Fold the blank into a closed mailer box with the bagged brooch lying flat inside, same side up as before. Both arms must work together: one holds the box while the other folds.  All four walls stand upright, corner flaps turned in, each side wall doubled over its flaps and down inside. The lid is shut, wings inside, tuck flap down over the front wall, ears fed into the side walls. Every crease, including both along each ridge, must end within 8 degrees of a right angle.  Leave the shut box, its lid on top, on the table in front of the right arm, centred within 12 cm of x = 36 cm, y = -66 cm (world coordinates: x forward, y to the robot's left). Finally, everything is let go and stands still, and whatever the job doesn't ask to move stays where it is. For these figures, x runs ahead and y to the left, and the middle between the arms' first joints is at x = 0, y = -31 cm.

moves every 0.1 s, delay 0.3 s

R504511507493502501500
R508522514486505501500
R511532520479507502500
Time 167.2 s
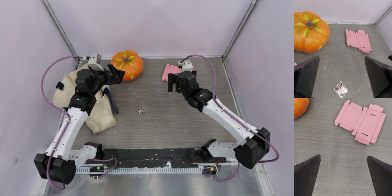C560 R543674380490546588599498512088 L462652382541515590586461467088

R511532522477508504500
R509528520478507506500
R508526518478507507500
R507526518478507507500
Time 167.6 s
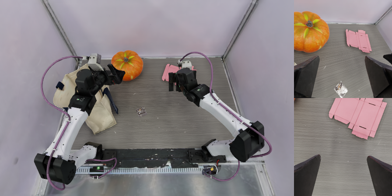C560 R546683384496558581600497508088 L462652382541515590586461467088

R507527518477508506500
R507529517476508506500
R508529516476508505500
R509529515476508505500
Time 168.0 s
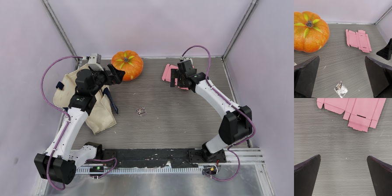C560 R550694391500575566600501499088 L462652382541515590586461467088

R510530514475509505500
R510530513475509505500
R510530512475509504500
R510528509475508504500
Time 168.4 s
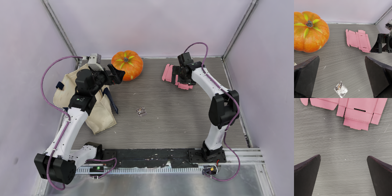C560 R554704399502589546599502490088 L462652382541515590586461467088

R508523505477507503500
R507518500480506503500
R504509493485505502500
R503505491487504502500
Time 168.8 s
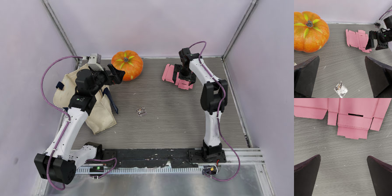C560 R558716408503597523598502481088 L462652382541515590586461467088

R503503493488504502500
R503503498490504502500
R504507497490504502500
R505508493489504501500
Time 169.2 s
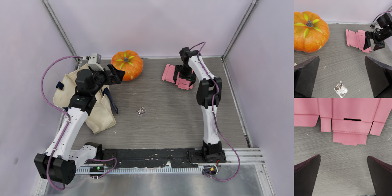C560 R559720408502599512597500478088 L462652382541515590586461467088

R503505493489504501500
R503503495490504501500
R503503492490503501500
R503502484489503500500
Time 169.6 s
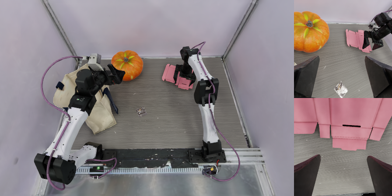C560 R560723411501600507597500475088 L462652382541515590586461467088

R503498484490502500500
R501494490494502500500
R500495494496502501500
R500495495496502501500
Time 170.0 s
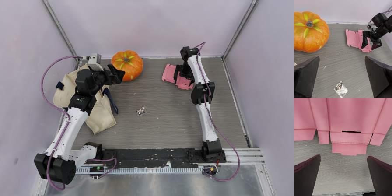C560 R561725411501600502596499474088 L462652382541515590586461467088

R499496497497501501500
R500499497497501500500
R500501498497501500500
hold
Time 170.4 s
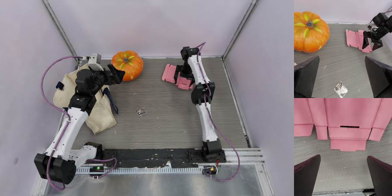C560 R561724410501600501596500473088 L462652382541515590586461467088

hold
hold
hold
hold
